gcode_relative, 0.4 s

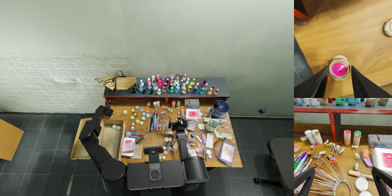R 447 -225 124, 93 1 -37, 1 -100 -1, 99. L 584 348 47, 25 -11 -96, -42 -91 -1, 40. Camera -109 28 1403, 52 -2 -85, -6 -100 -2

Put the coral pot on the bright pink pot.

T2 G91 G1 X1.3 Y-10.3 Z29.6 A-0.2 B-0.7 C0.6 S59.7
